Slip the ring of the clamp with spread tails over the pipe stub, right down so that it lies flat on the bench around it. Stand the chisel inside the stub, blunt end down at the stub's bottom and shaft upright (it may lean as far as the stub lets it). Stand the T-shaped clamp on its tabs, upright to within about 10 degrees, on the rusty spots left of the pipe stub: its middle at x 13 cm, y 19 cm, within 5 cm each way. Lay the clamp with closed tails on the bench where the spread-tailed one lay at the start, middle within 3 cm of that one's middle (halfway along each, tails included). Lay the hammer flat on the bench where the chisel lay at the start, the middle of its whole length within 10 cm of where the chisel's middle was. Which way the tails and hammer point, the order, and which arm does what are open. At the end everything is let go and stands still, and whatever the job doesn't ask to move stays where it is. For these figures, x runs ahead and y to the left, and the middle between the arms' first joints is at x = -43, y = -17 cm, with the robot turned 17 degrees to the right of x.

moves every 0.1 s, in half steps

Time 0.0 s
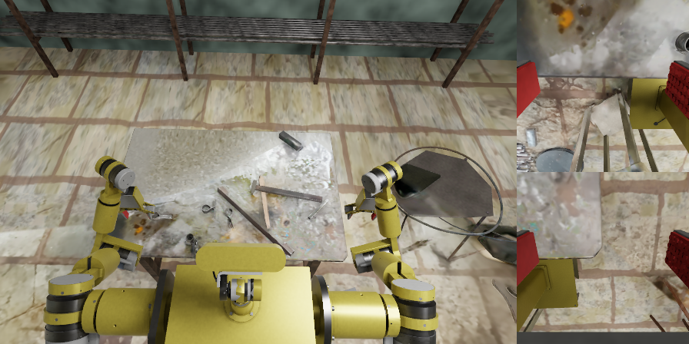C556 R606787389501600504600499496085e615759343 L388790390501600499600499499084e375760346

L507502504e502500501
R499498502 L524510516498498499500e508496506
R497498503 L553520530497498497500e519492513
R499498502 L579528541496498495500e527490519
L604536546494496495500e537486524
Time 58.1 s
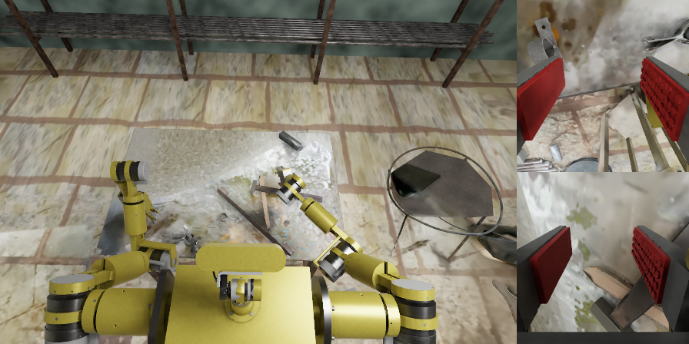C556 R532826461488583555521556420046e582758347 L392800392500600500597500476055e407765342

R532504446461548522500e490472522
R518498444464540519500e491474519
R511494448469532516500e493476517
R504492457475526514500e495482512
R500492466482518510500e497486509
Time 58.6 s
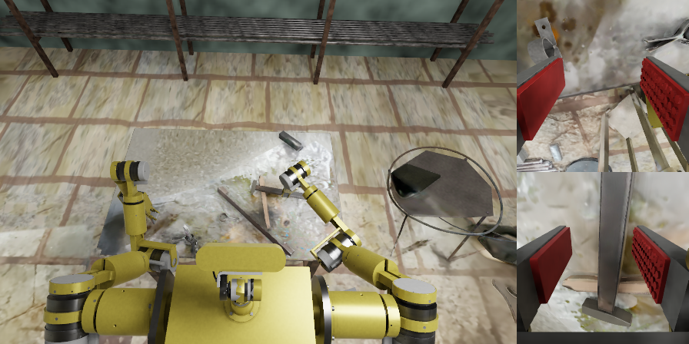C556 R536826447489594532485530406046e580753351 L392800392500600500597500476055e407765342

R499494482491510505500e497492505
R498498494e499496502
hold
hold
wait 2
R501512502
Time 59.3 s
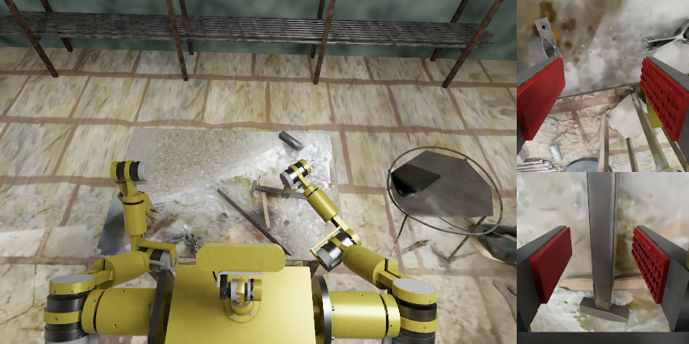C556 R536826445488595530482528406046e580752352 L392800392500600500597500476055e407765342

R499522504
R499528504e514488512
R499518502e521486514
R507516504
R502520506
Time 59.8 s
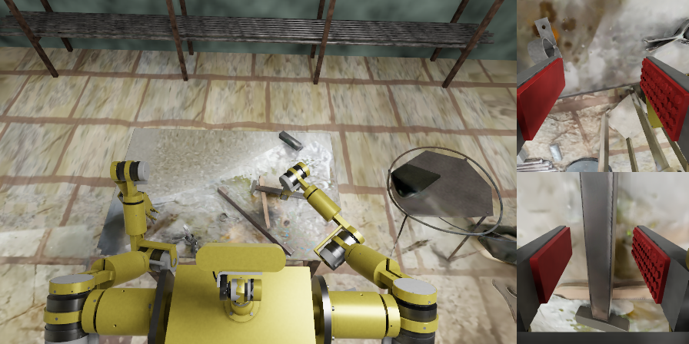C556 R536831446488595530482528406046e583751354 L392800392500600500597500476055e407765342

R502522506
R502522506e509482514
R502520506e514482517
R509518508
R504516505
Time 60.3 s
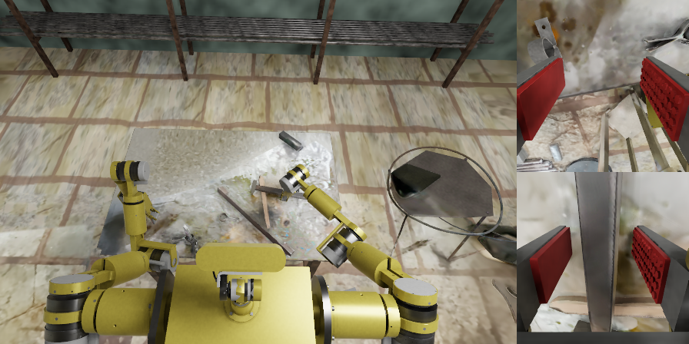C556 R536837448488595530481528406046e584748356 L392800392500600500597500476055e407765342

R501514504
R501506502498498501460e502488508
R500502500498498501460e504490507
R501498502501500498464
R500500500501500498471
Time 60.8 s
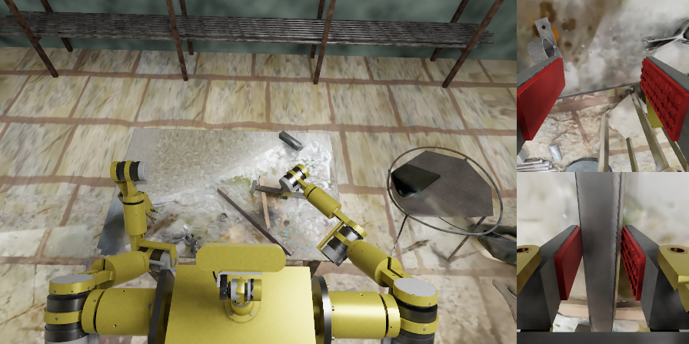C556 R536837449488595530482527406029e584747357 L392800392500600500597500476055e407765342

R500500500500500500471
R500500500500500500471
R500488500
R500476500
R500472500
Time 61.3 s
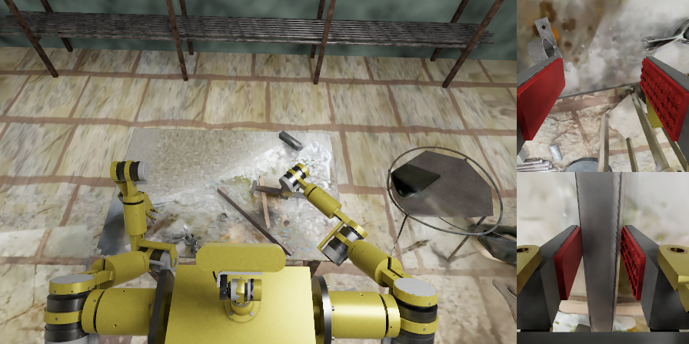C556 R536835448489595529483527405029e584747357 L392800392500600500597500476055e407765342

R500482500e517490509
R500482500e518488511
R505474503
R499470502
R500484500
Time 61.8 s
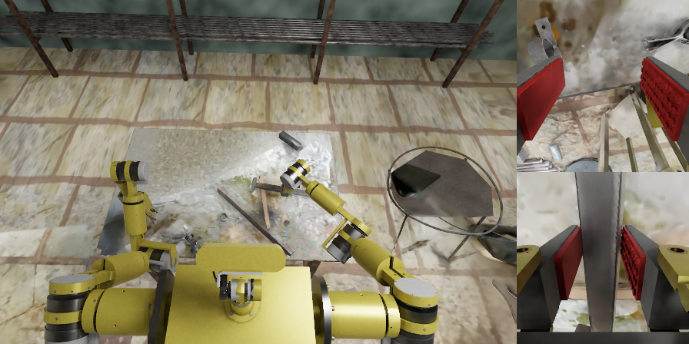C556 R536829448489595529483527405029e587745358 L392800392500600500597500476055e407765342

R500494500
Re506492505
Re506492505
hold
hold
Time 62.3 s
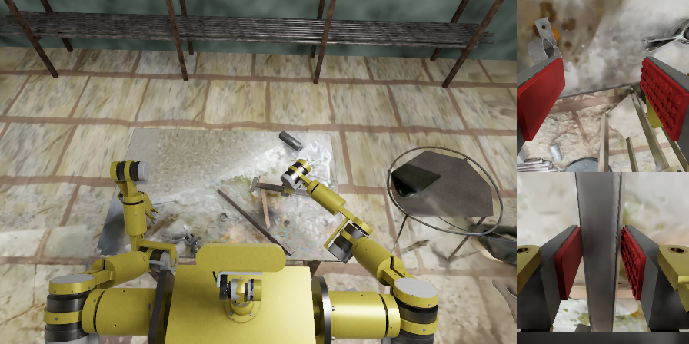C556 R537829448489595529483527405029e588744359 L392800392500600500597500476055e407765342

hold
hold
hold
hold
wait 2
R502500499498504501490e498504499
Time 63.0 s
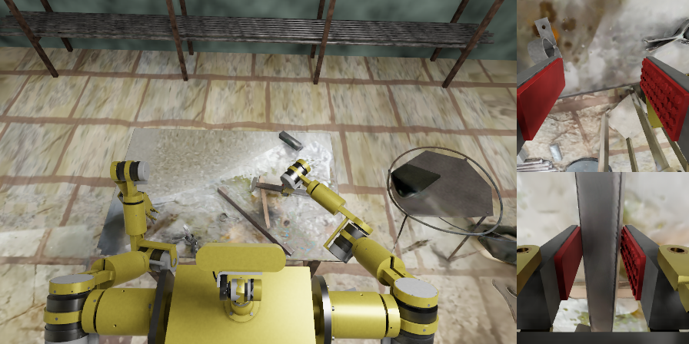C556 R537829448489595529482527405029e588745358 L392800392500600500597500476055e407765342

R512502492498518501490e496518489
R528504483499534502490e497538476
R547506477499548502490e493552464
R569506473499560502490e487554458
R588504465501570502490e485556450
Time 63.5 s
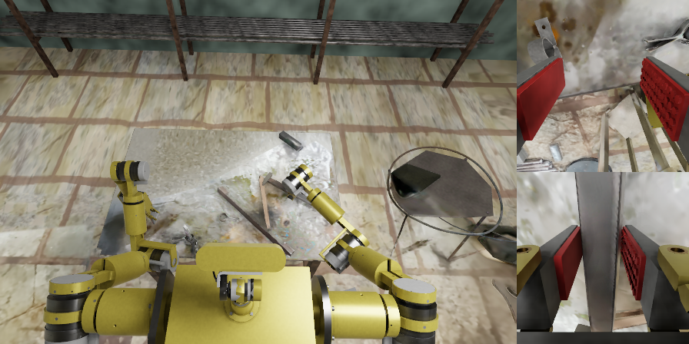C556 R550829443502595531443527422029e587755351 L392800392500600500597500476055e407765342

R600508457500572500490e484554448
R601508453500566500490e485544452
R587508455500556500490e488536460
R555508468500534500490e492520475
R519506486500512500490e497508490
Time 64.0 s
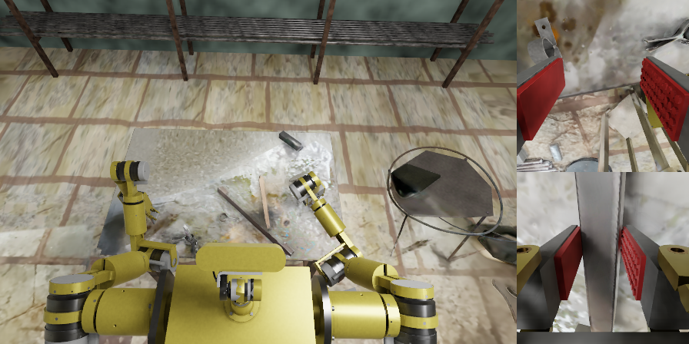C556 R571831433516595527414528456029e584764341 L392800392500600500597500476055e407765342

R503502497
hold
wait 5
R499510498
R501520498498500499490
R501524498e522494510
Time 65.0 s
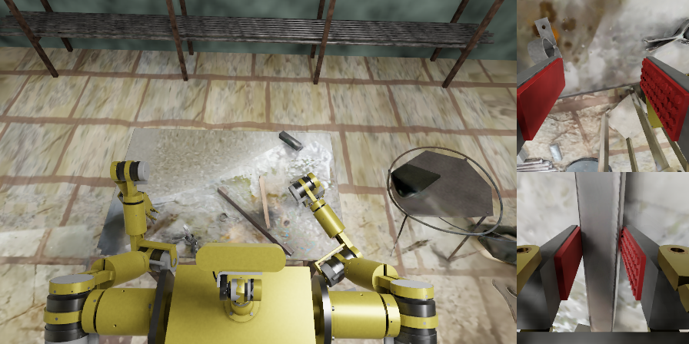C556 R570833433517595526414527457029e584764341 L392800392500600500597500476055e407765342

R500524500e527494513
R506522500
R502520499498500499490
R500516500
R502512499e520494511
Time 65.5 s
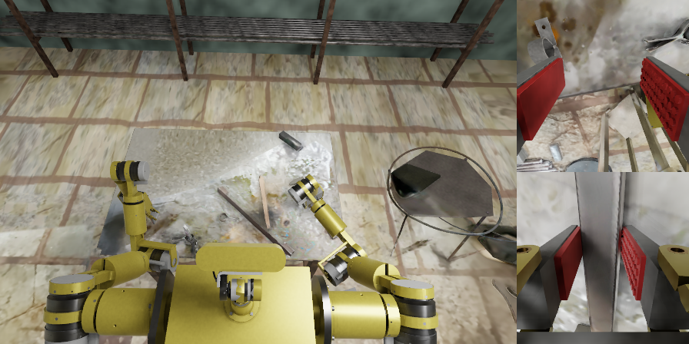C556 R570838433517595525414527457029e587764343 L392800392500600500597500476055e407765342

R499506498500500500517e521496508
R506500500499498498517
R502500499500500500517
R502500499500500500508
hold
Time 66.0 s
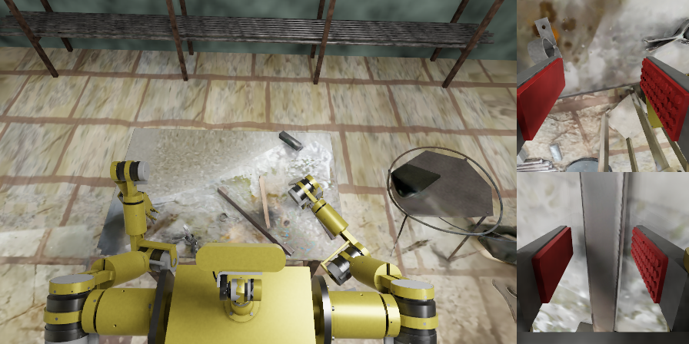C556 R570838434517595526414527457044e590763344 L392800392500600500597500476055e407765342

hold
hold
R498490499500500500513
R495478497500500500513
R491472497500500500511
R491474499
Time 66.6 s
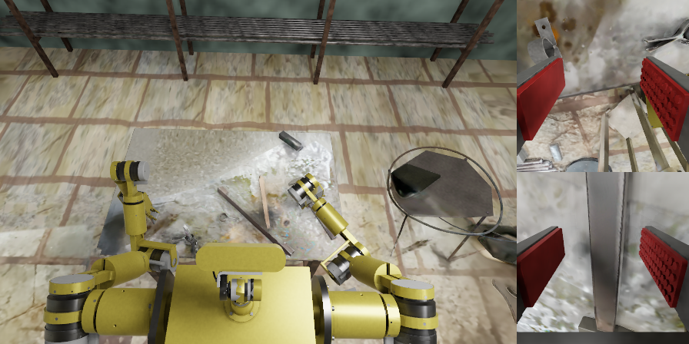C556 R570834433518595526414528457056e590762344 L392800392500600500597500476055e407765342

R491474499e516490512
R493474496e521488514
R498472499
R493474498
R496486499
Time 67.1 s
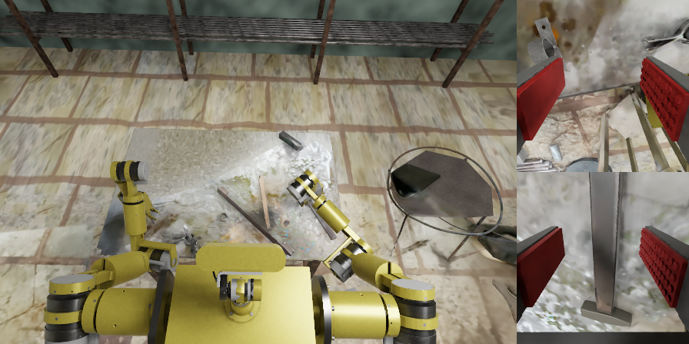C556 R568828432518595526414528457056e591760347 L392800392500600500597500476055e407765342

hold
hold
hold
hold
hold
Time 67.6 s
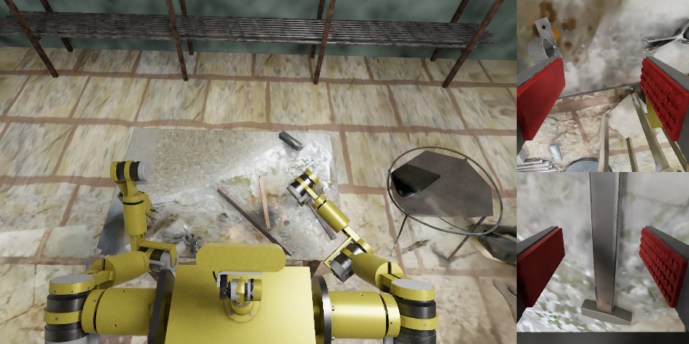C556 R568827432518595526414528457056e591760347 L392800392500600500597500476055e407765342

hold
hold
hold
hold
hold
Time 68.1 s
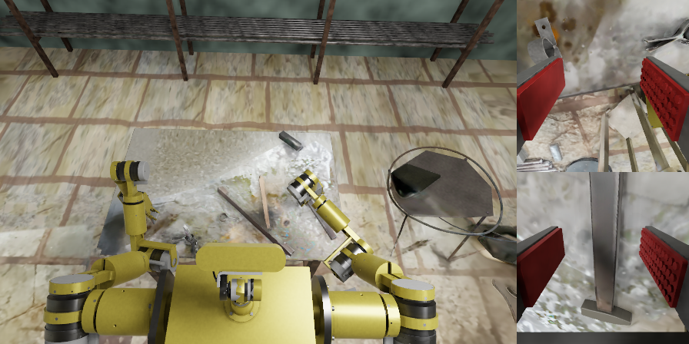C556 R568827432518595526414528457056e591760347 L392800392500600500597500476055e407765342

hold
hold
hold
hold
hold
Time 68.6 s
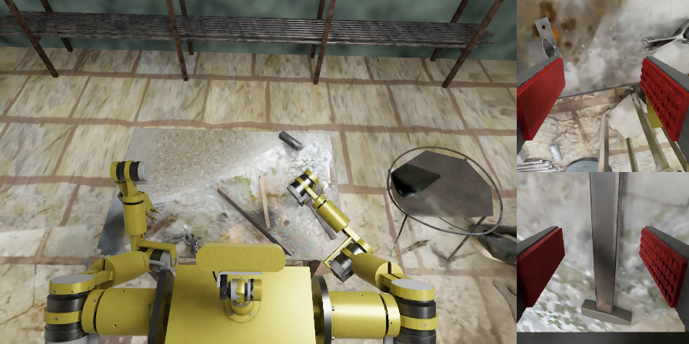C556 R568827432518595526414528457056e591760347 L392800392500600500597500476055e407765342

done
